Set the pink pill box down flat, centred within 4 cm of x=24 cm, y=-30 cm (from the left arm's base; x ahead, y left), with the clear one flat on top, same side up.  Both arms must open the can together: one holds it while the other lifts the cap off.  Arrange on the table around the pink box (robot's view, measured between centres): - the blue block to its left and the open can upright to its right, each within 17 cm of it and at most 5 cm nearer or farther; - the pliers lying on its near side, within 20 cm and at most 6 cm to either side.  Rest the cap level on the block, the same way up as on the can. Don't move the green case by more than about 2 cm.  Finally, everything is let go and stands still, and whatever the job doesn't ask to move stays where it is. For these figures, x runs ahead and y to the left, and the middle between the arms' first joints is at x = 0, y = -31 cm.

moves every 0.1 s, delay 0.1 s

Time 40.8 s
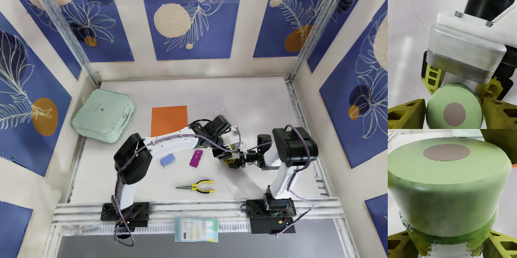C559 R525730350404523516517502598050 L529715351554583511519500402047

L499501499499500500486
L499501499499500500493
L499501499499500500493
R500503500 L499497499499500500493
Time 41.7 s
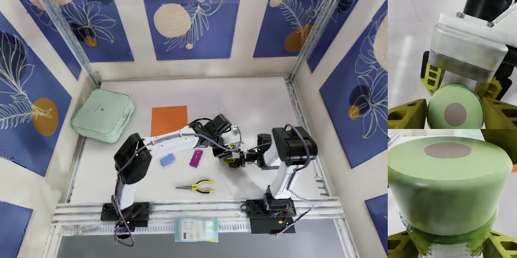C559 R524729351403520515515500599050 L529713351553584510520500402046

R502515500497503496490 L493454498
R503518501496504495490 L492446497
R503521502496505493490 L492445498501501496490
R505524503495507492490 L492446499501501495490
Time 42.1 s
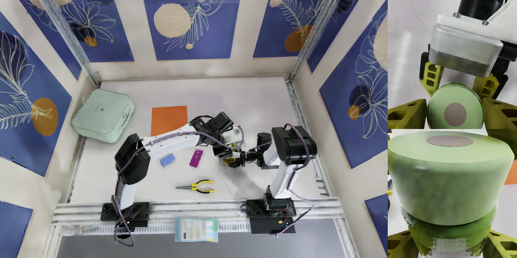C559 R524727350402516512512499599050 L529708351551585510520500402046

R503519500496505494490 L491462495500501497490
R502516498496503496490 L488479493
R502515497496503496490 L488488493497502501490
R502514496496502497490 L489488493
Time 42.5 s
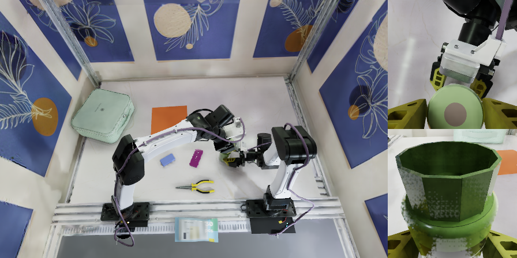C559 R524729351403520515515499599050 L530699352554583512520501402046

R502514496496502497490 L491487494
R501513495496502497490 L492487495
R501513495496502497490 L492487495
R501513495496502497490 L492486495
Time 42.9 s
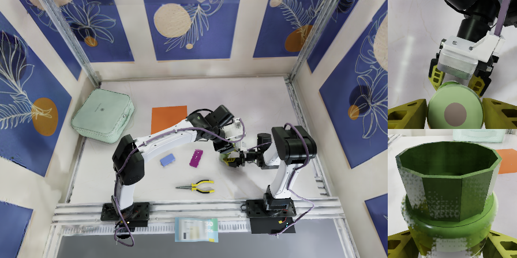C559 R524729352403520516516499599050 L529700351553584511520500402046

R501513495496501498490 L493486496
R501513495496501498490 L494486497
R501513495496501498490 L494486497
R501512495497501498490 L494486498
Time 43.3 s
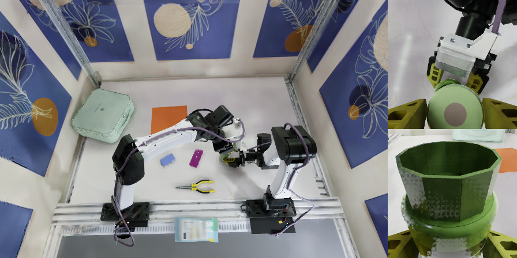C559 R524730352403520516516500599050 L529700351552585510520499402046

R501511495497501498490 L494486498
R501511495497501498490 L494486498
R501511495497501498490 L495486497
R501512495497501498490 L495486497
R501511495497501498490 L495486497
R501510495497501498490 L495486497
R501509496498501498490 L495486497
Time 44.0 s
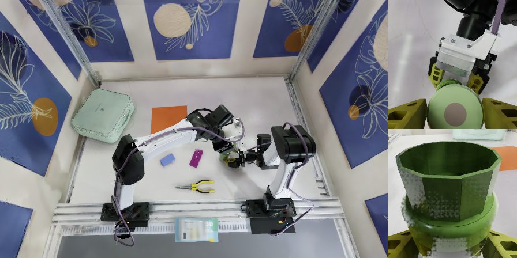C559 R524731351403521516516501599050 L528700351552585510520499402046

R501509496498501498490 L495487497
R501509496498501498490 L497490498
R501509496498501498490 L498495499
R501509496498501498490
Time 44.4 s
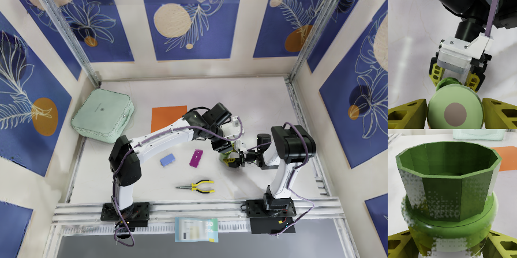C559 R524731351403521516516500599050 L528696351554583510519499402046

R501508496498501498490 L499502500
R501508496497501498490
R501508496497501498490
R501507497497502498490
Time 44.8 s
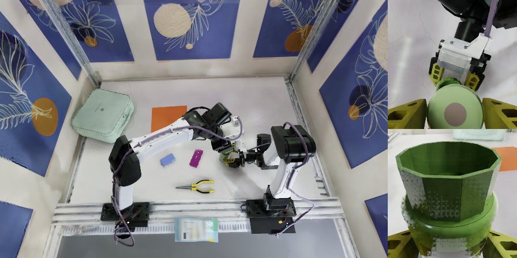C559 R524731351403521515516499599050 L527696350554583509519499402046

R501508496497502498490
R501508497497502498490
R501508497496502498490
R501508497496502498490
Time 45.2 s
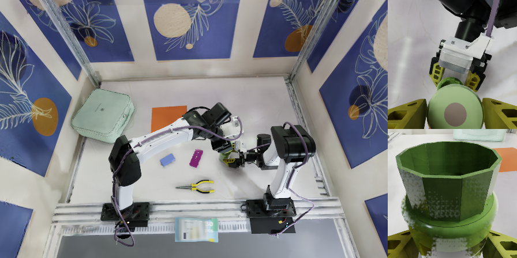C559 R524731351403520516516498599050 L527696351554583509519499402046

R501508497496502498490
R501504497495502498540 L494504499500499500490
R501500497495502498540 L488506499500498500490
R501499497496501499529 L470513498500495500490
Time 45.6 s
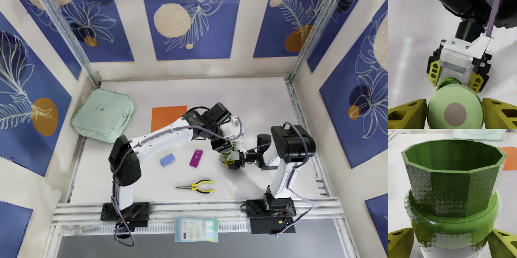C559 R525731351404521516516500599075 L527696350554584509519499402046

R500497498498501499505 L457517498501493499490
R506493498499501498500 L443522498501491498490
R512490498499502497500 L439522501503490497490
R522486497500502496500 L437525502503489496490
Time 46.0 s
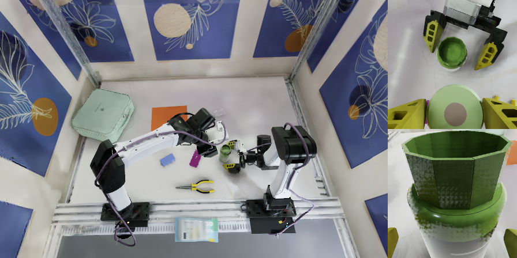C559 R526731350404523516517503598092 L509702348551585511526498403046

R528485496499502494500 L437527502503490496490
R532484498497503492500 L438529501503491496490
R532483496494504490500 L438530500504491497490
R526487510490509485500 L438532499504492497490
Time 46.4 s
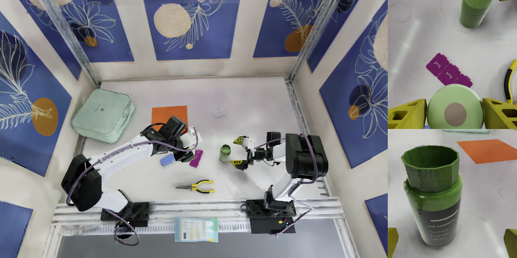C559 R536727354407529524524497597092 L485710348550585519539498408046

R520490524488514482500 L438533498503492497490
R509494546488518480500 L444531498503494498490
R501496564487521480500 L450530497503495498490
R494498572485526478495 L467523496502499498490
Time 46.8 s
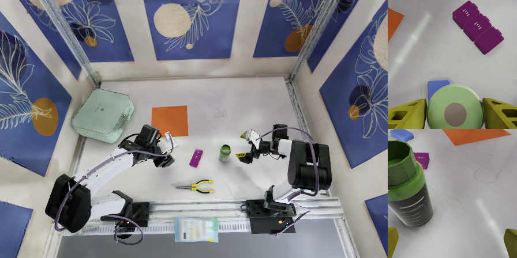C559 R542725362418547531535499594092 L463719347547584526551498414046

R493499576486531476495 L478518496502501498490
R492502574483536474495 L493511496502503499490
R493503573481540473500 L499509496501503499490
R492504573477542473500 L502508496
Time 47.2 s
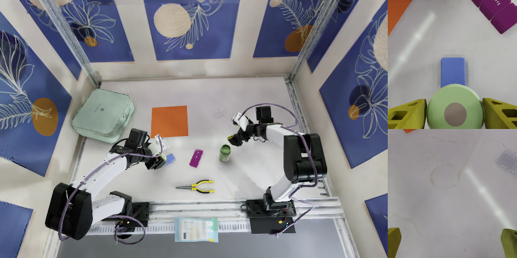C559 R536725383439570538553500585086 L455723347547583529553499415046

R492507569474544474500 L501508496
R494510560473541477500 L501509496
R497512547473538479500 L501509496
R503510526476531483500 L500509496
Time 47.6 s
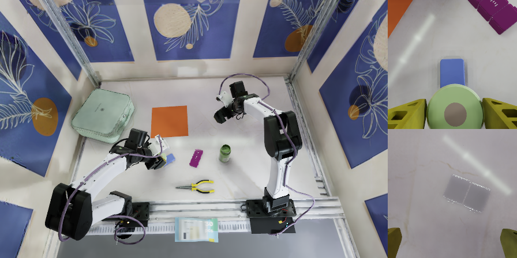C559 R528726410470588537578500563086 L455722347548583529552500415046

R506508510480524487500 L500509496
R509505493485516490500 L500509496
R508503489490511493500 L500509496
R506501489494507495500 L500509496
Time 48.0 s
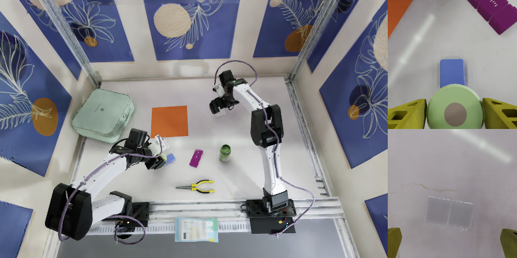C559 R528728417485595526588501547086 L455723347548583529552500414046

R502499494497505497500 L500508496
R500498498499504497500 L500505498
R499497500500503498500 L501503499
R499497501501503498500 L501502500
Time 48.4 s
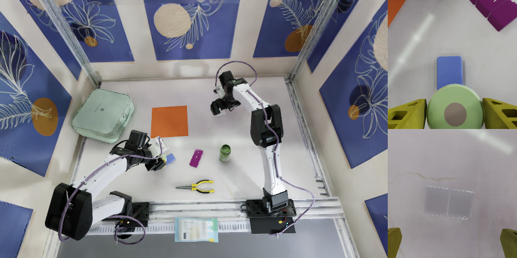C559 R529729415487597523590501545086 L455724346548583528552499414046

R499497501501503498500 L500502499
R498497501501503498500 L500503499
R499497501501503498500 L500503499
R499497501501503498500 L500503499
R499497500500503498500 L500503499
R499497500500503498500 L500503498
R498497500500503498500 L500503499
R498497501501503498500 L500503498
R498497501501503498500 L500503499
R498497501501503498500 L500503499
R498497501501503498500 L500502499
R498497501501503498500 L500502499
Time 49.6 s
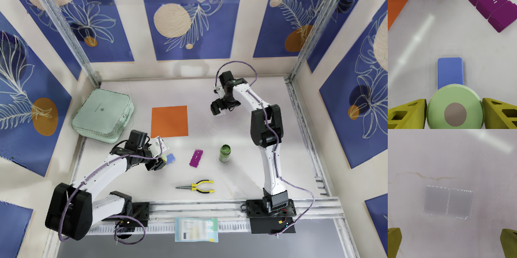C559 R529729415488597523590501544086 L455724347549582529551499414046

R498497501 L500502499
R499497502 L500502499
R500497502 L500503498
R499497502 L500503499
